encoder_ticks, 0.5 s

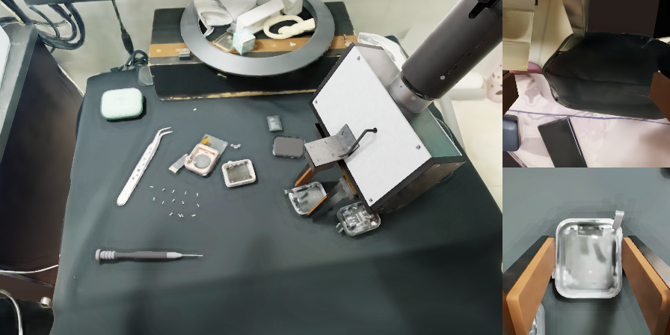R joints 152 -101 -110 -33 37 90 -79, 572 -40 19, -7 42 -91, 98 18 1, 36. L joints 53 103 66 100 -157 112 26, 481 485 80, 29 2 -96, 5 -100 -1, 74. Camera 382 61 433, 49 -8 -87, -15 -99 0
3779,894,801,1672,2466,3074,1145,36,2647,3225,2798,3185,265,3325,2344,74

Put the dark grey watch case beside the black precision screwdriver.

3788,896,805,1639,2466,3110,1166,26,2647,3225,2798,3185,265,3325,2344,74
